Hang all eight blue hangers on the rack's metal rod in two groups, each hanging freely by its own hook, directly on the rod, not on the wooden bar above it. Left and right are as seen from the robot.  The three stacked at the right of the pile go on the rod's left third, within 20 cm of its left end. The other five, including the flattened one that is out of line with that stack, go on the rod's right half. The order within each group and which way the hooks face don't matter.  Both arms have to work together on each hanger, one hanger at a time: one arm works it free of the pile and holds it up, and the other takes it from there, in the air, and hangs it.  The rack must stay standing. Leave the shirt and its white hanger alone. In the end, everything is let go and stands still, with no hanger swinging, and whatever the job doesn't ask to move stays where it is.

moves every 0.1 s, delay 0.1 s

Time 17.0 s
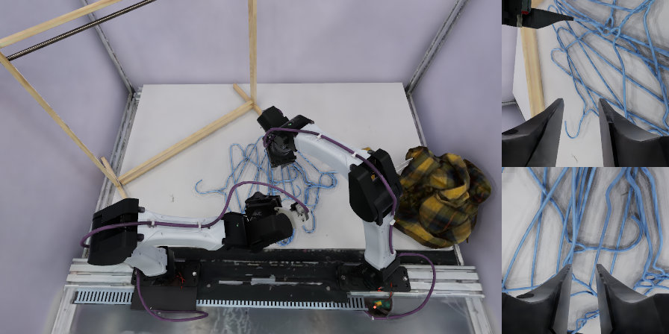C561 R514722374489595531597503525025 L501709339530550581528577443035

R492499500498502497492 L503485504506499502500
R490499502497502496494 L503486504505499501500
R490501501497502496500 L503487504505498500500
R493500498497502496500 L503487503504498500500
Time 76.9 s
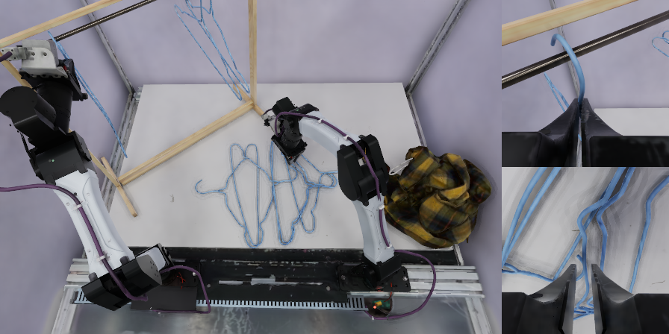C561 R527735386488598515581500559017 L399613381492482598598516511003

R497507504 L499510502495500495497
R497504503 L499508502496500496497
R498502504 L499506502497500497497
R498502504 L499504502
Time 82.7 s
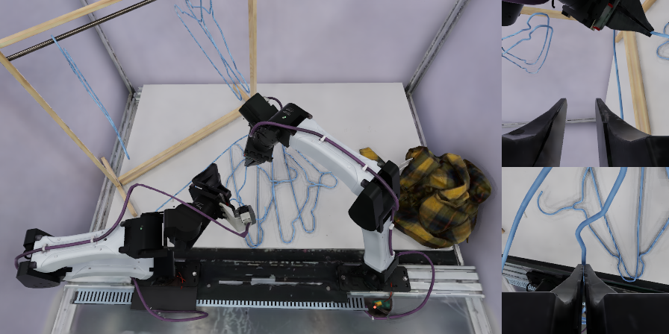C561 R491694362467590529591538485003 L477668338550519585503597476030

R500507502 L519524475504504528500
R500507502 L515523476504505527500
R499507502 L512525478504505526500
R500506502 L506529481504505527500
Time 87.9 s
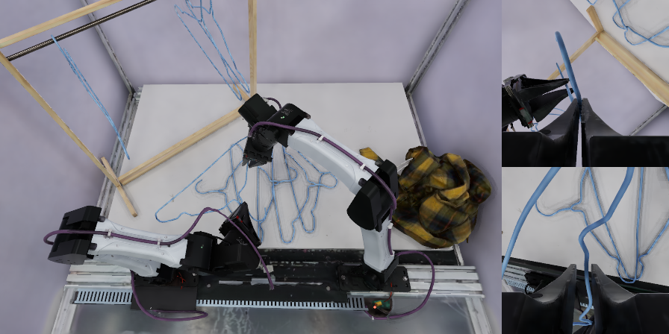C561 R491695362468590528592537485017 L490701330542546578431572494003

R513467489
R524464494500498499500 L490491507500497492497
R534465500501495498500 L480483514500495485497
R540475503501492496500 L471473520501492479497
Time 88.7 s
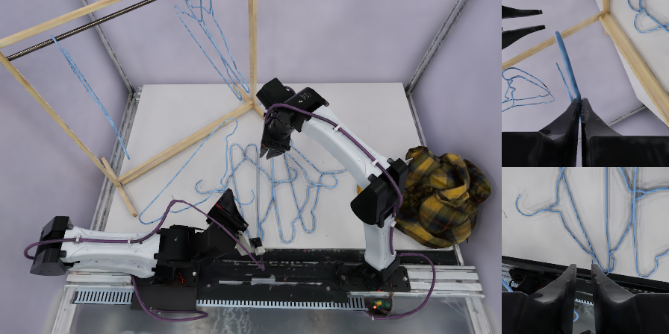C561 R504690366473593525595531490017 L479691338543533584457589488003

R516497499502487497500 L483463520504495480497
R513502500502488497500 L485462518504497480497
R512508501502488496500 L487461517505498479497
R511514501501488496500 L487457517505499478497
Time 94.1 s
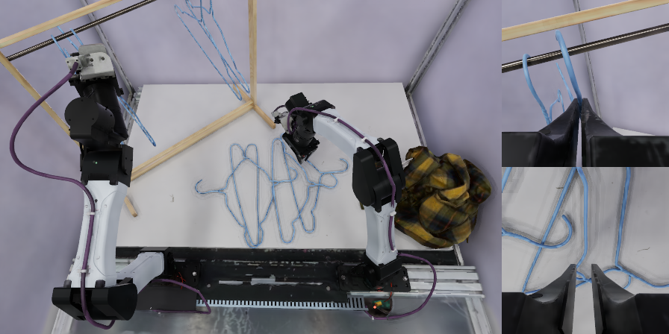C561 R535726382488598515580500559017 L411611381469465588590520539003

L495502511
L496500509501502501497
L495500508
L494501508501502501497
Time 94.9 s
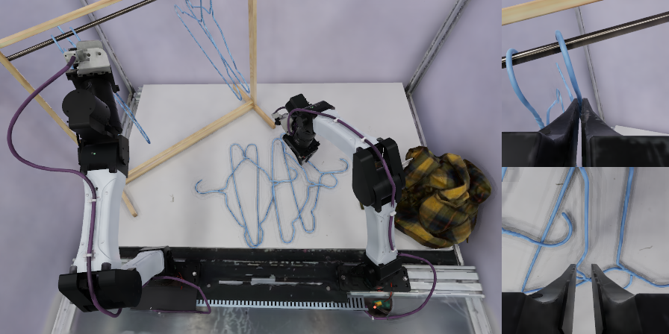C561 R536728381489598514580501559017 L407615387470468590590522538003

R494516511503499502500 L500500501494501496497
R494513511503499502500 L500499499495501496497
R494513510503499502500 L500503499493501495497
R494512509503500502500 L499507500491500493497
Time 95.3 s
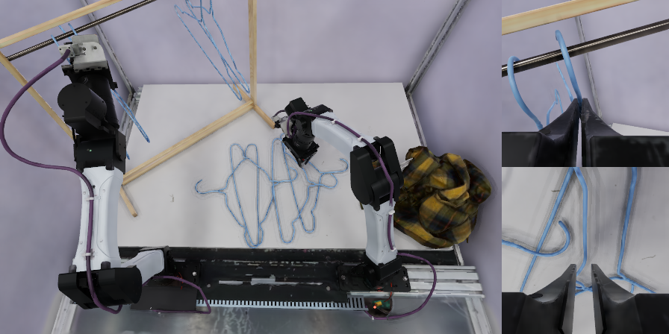C561 R535732382489598514580501560017 L407613388471471591591521536003

R495509508503500502500 L499506500492500494497
R495509508503500502500 L499506500491500494497
R494510508 L499509499490499494497
R495509508 L499508500491499494497
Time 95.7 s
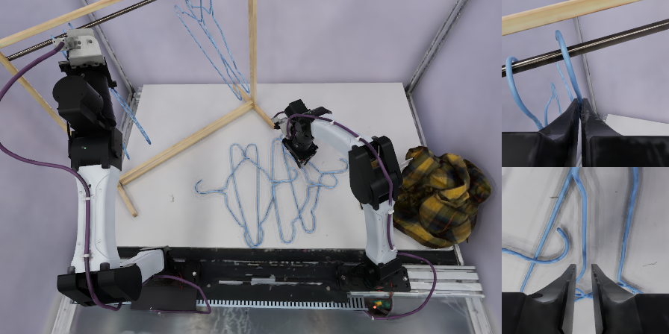C561 R535734382489598515580500560017 L407613388471479593592518533003

R495510508 L499508499492499495497
R495511508 L499509498493499495497
R495509507 L499508499494499496497
R495507507 L499505499496499497497
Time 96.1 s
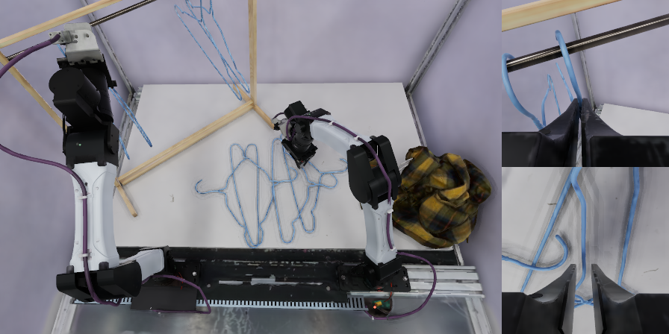C561 R535736383488598515580500560017 L407614388471485594593517532003

R495505506 L499504499497498498497
R495503507 L498502499
R496503506 L498501499
R496503506 L498499499
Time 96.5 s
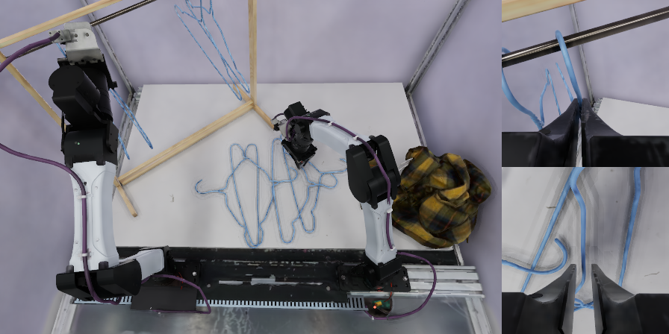C561 R535737383488598515580500560017 L407616387470489595593517532003

R496502505
R497501504
R498500503
R499499502
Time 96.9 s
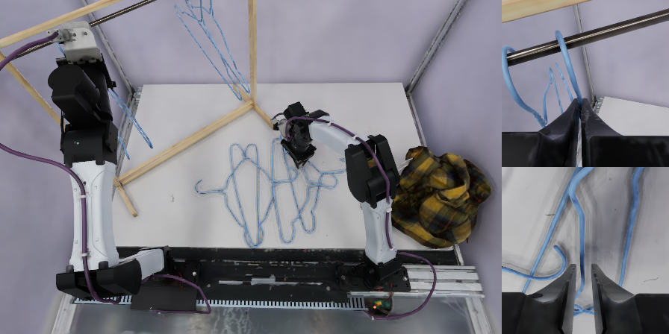C561 R534738384488598516580500560017 L406616387468489594593516533003

hold
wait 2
R500499501500500500492 L501499500501501500518
R500499500500500500492 L501499500501501500518
R500499500500500500494 L501499500501501500516
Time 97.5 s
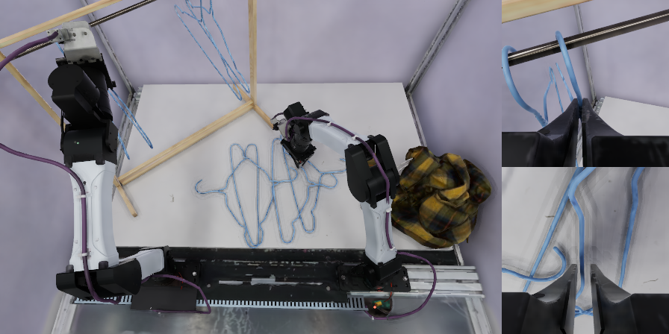C561 R534738385488598517580500560009 L406616387468489594593516534019

hold
hold
hold
hold
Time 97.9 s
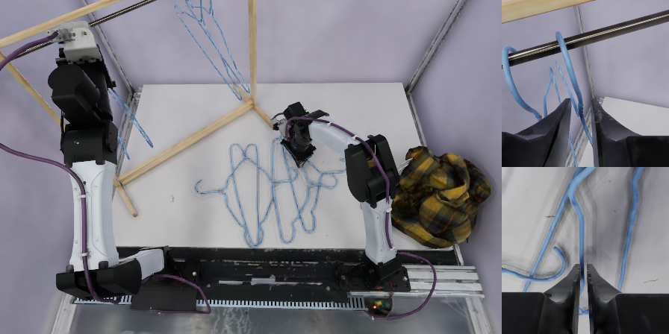C561 R534738385488598517580500560008 L406615387468489594593516534020

R500499501500500500492 L503501494
R500499500500500500492 L506503488
L509505479
L511506473
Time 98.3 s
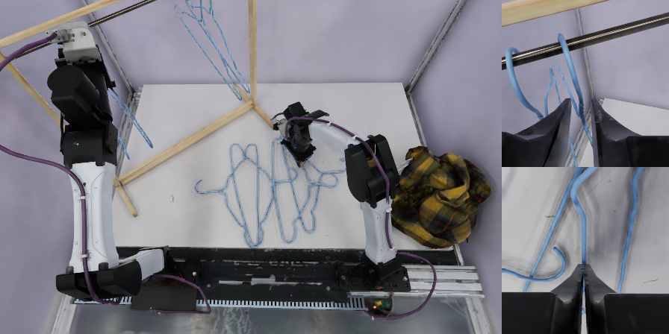C561 R534738385488598517580500560003 L407615385469487594593516533020

R500489500 L513508471498500501500
R500481500 L513513472496499502500
R497471499500501501498 L518522477494501507500
R494465496500503502498 L523529482492502512500
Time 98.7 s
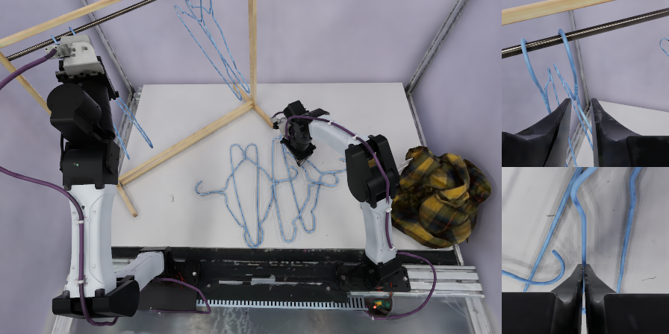C561 R534735386487598517580500560003 L414612376473483595594514530020

R488460490499506505498 L527531486491502517500
R482455485499510508498 L528527488492502521500
R480457484499509509498 L518519491494500519500
R473452481500510511498 L515517492495499519500
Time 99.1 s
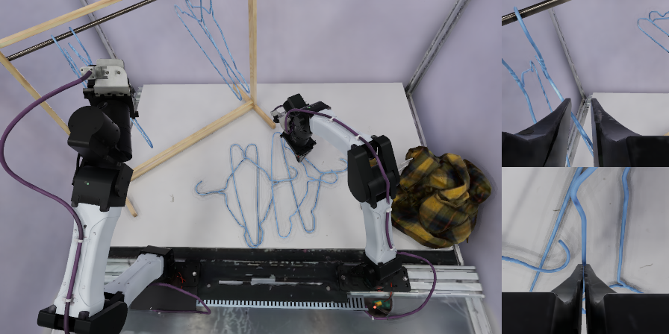C561 R533730385487598516583502555003 L424619372483485597594527521020

R468449480501511513498 L515516492496499520500
R468450480500512513498 L517517493496500519500
R466448479500513515498 L520519494496501521500
R466447480500514515498 L518517495496501522500
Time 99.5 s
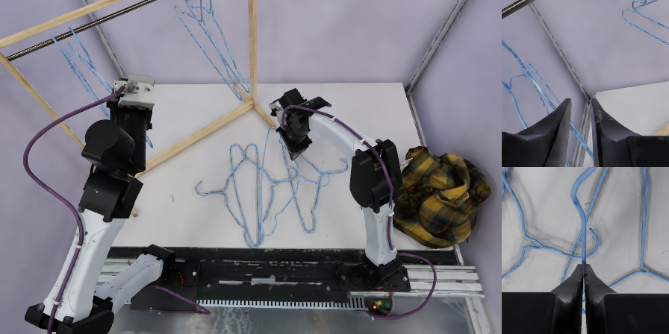C561 R524719382480596519589510545003 L433623369491484598589543515020

R469450480500513515498 L518518496496501521500
R468449479500513515498 L519518498496501522500
R467447478500514516498 L520519498496501523500
R468449479500513515498 L519519499496501522500
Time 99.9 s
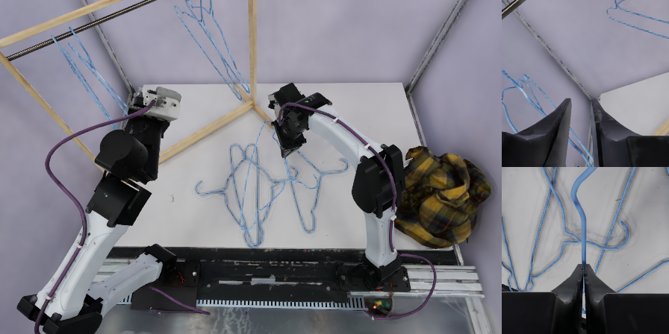C561 R517709379472594522592519534003 L441627367501485599581558508020

R467447478500513516498 L520520499497501523505
R467446478500514516498 L519521499497501523505
R470449479500513515498 L519521499497502522500
R470447479500513516498 L520521497497502523500
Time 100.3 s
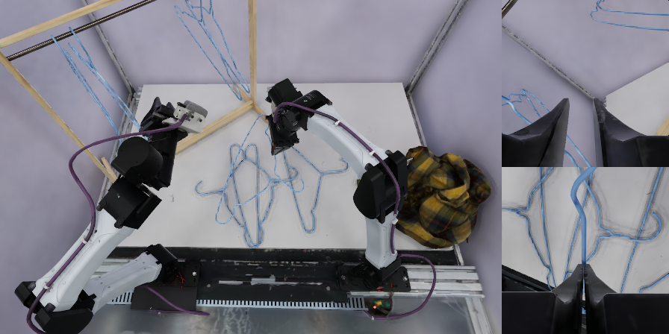C561 R508699375466590526593529522003 L449632366509487599569572503024

R470446478500514516498 L521521497497502523500
R472448479500513516498 L522522497497502522500
R479458483501510513498 L525526495497502523500
R488469487501506509498 L529530494497502525500
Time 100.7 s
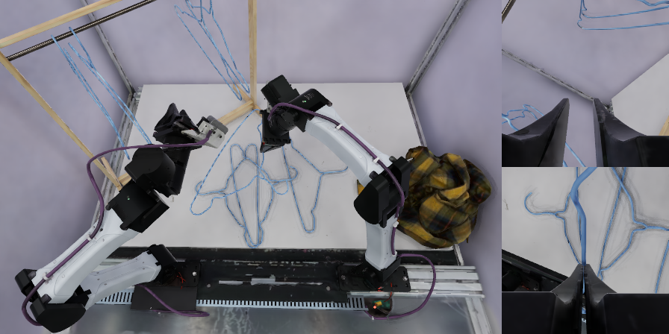C561 R500689371459586530591539512003 L457636364517490598557582498024

R495477492502504506498 L533533490497503526500
R497481494502502505498 L533534488498503526500
R497481494503501504498 L522526491499501521500
R497481494503500504498 L520525490500500520500
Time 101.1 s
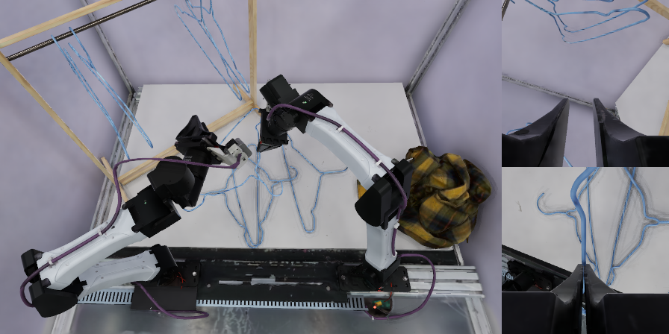C561 R499688370458586530591541508003 L469644359528496596539592493024

R497482495503500504498 L522525488500500520500
R498486496502500503498 L525528486500501521500
R499492498 L529532483499502522505
L526533482500502523505
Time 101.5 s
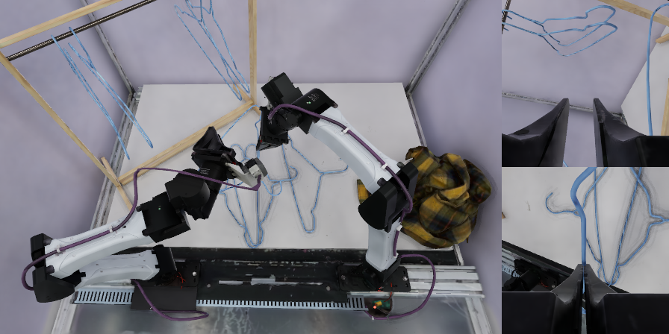C561 R499682369456583533589544509003 L478649355534499594525597492025

R499504500 L526532481501502522500
R499504500 L526534480501502523500
R499504500 L525534480501502524500
R499504500 L522532482502501523500
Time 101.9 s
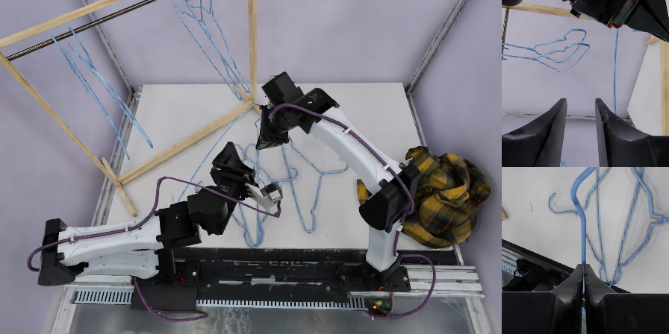C561 R499682369456583533589544509003 L488657347540505591507599492029

R499504501 L521534481502501524500
R499504501 L520537481502502525500
R499504501 L514531485502501521500
R499504501 L511534486502501524500
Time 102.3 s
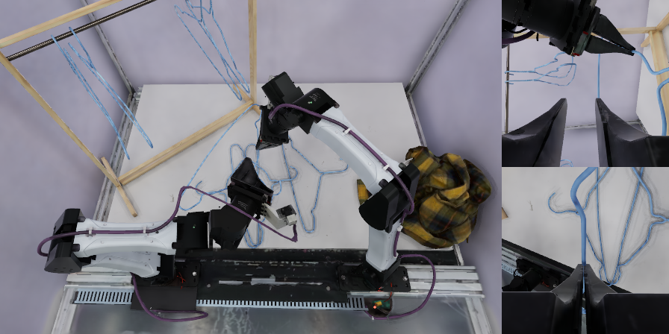C561 R499682369456583533589544509003 L497665341545510589491599493029

R499504501 L508537487503502528500
R499503501 L507543487503503533500
R500503501 L505548489503504536500
R500503501 L498547495503503537505
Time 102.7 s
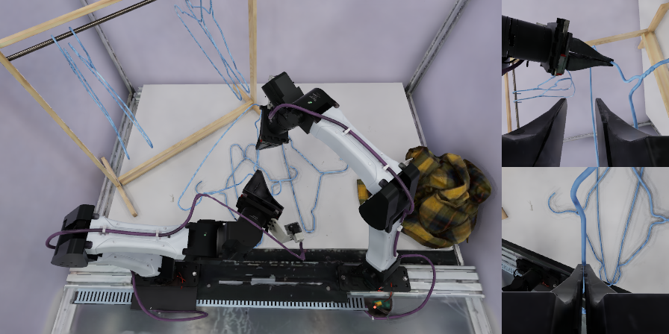C561 R499682369456583533589544509003 L501671337546516587476597495029

R500503500 L493546498503504538505
R500502500 L491543503502504536500
L490541506501504533500
L494536511501503527500
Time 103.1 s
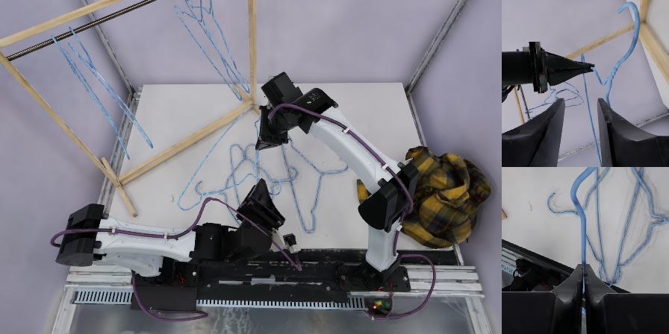C561 R499683369456584532589544509003 L501681336545527585450586498033

L496531516501502522500
L498526517501502518500
L500520514501502513500
L501516511501502510500
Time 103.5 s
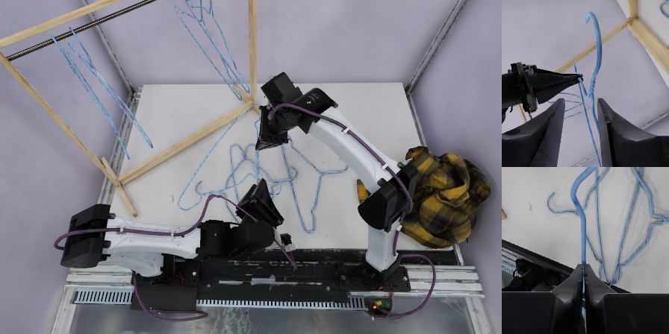C561 R499683369456584532589544509003 L501687340542533585440580499033

L501514510501501508500
L500514510501500508500
L499515510501500508500
L499515510501500508500
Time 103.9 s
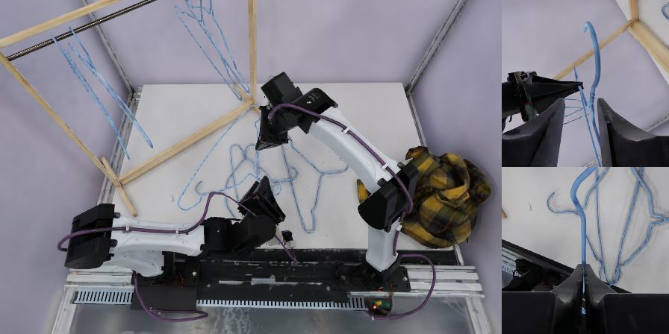C561 R499683369456584532590544509003 L502688343542533584438579500033

L498513508501500507500
L497512505501500507500
L496511503501500507500
L495511502501500507500
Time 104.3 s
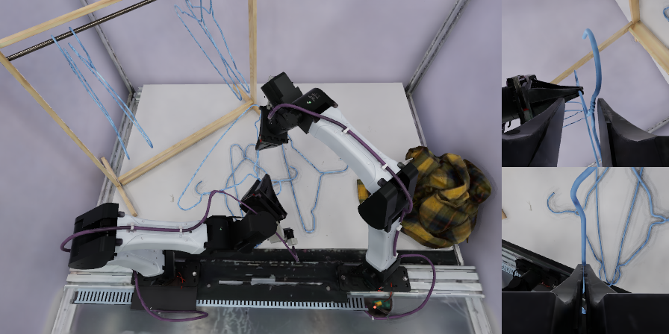C561 R499683369456584532590544509003 L503688344542533584439579500033

L494512502501500508500
L494512502501500508500
L494511502500499507500
L496507502500499505500
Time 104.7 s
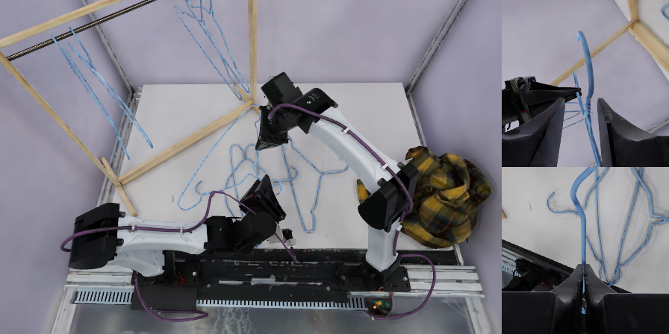C561 R499683369456584532590544509003 L503690344541534584436577501033

L497504501500499503500
L497502501
L498501500
L498501500
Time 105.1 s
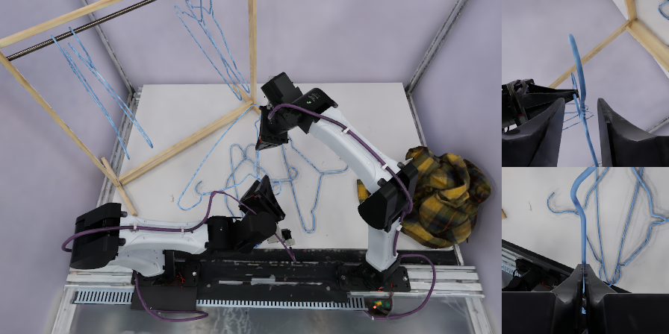C561 R499683369456584532590544509003 L502691345541535585434575501033

hold
hold
hold
hold
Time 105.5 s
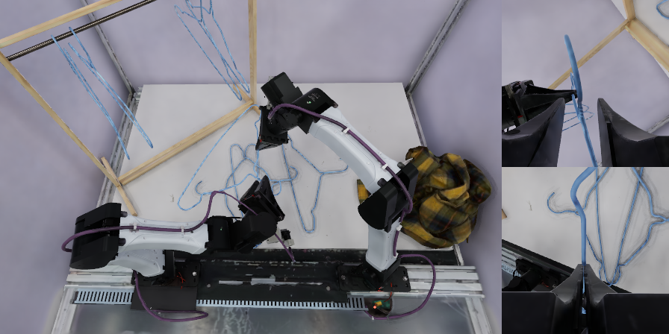C561 R499683369456584532589544509003 L502692345540535584433574501033

L499498501500500499479
L499497501500500499479
L499497501500500499471
L499497501500500499486
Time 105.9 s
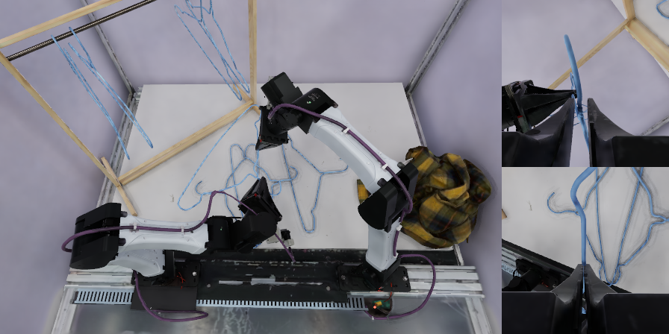C561 R499683369456584532589544509003 L502692345540535585433574500007

L499497501500500499493
L499497501
R500500500500500500515 L500497501
R500500500500500500515 L500497501
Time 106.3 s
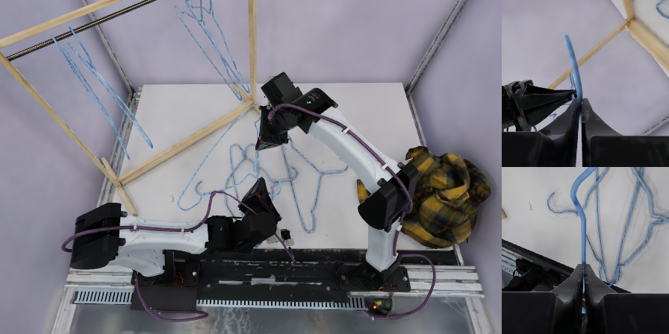C561 R499683369456584532589544509004 L502692345540536585433574500003

R500500500500500500513 L500497500
L501497499
L501497499
L501497499
L501498499
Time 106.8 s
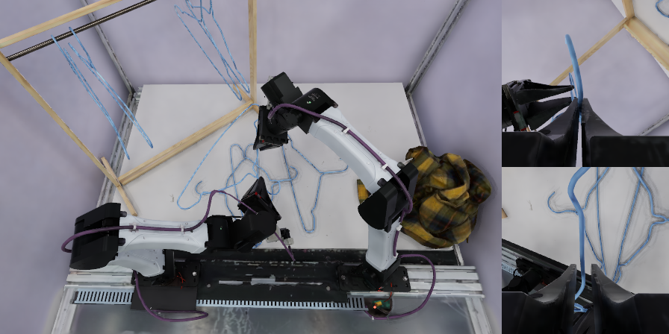C561 R499683369456584532589544509017 L501691345539535585433574500003

R502497499 L502499499
R504494498 L502500499
R511482493 L502500499
R517470489 L502500499
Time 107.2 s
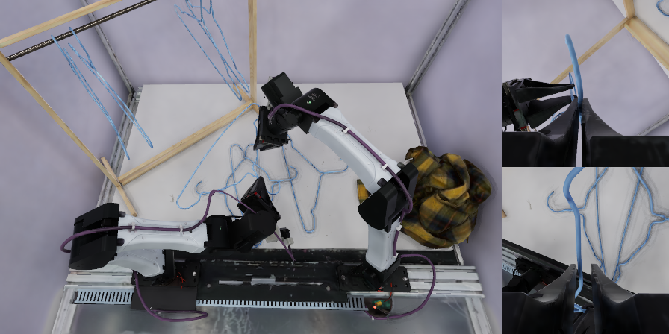C561 R499683368456584531590543509017 L501691345540535585434575500003

R522471494501501499500 L489494503501498492497
R527478500501501497500 L476488508502496485497
R529489504501501495500 L464481512502494477497
R529495507501501493500 L460474517503492472497
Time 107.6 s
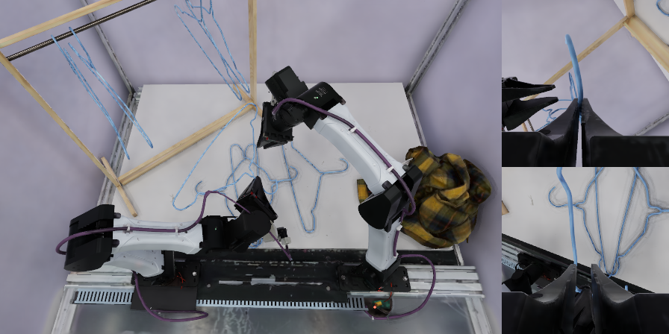C561 R503677368457585532590542508017 L495690347540531586440580499003

R522501506501501493500 L465469517504492470497
R517505505501501492500 L470470517504493470497
R511512504500501491500 L473470518504494471497
R508516504500502490500 L475468518504495470497
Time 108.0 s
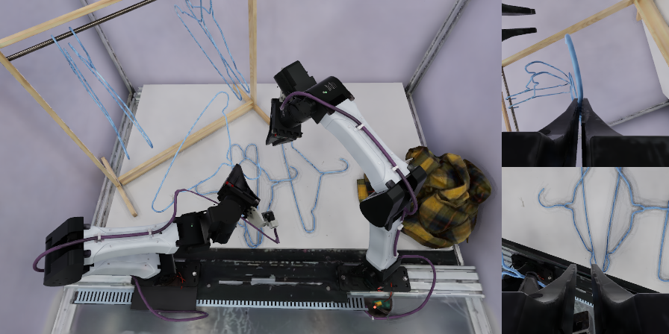C561 R508677368462587531592538506017 L484680352539517591462593499003

R504518504500502490500 L476465519504496470497
R501519503500501491500 L478464518505497470497
R498519501500501491500 L479464519505497470497
R498520501500502491500 L481463519506498469497
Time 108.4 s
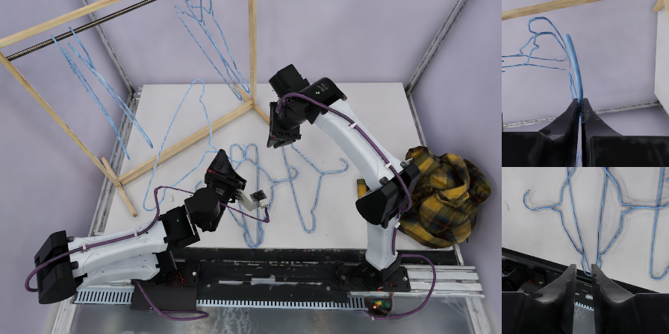C561 R508682369468590531595532505017 L474670359534504594486599501003

R498521501500502491500 L481461519506498468497
R499521501500503490500 L481456519508499467497
R500522502500503490500 L479451518509499466497
R501523502499504490500 L477447517510499465497
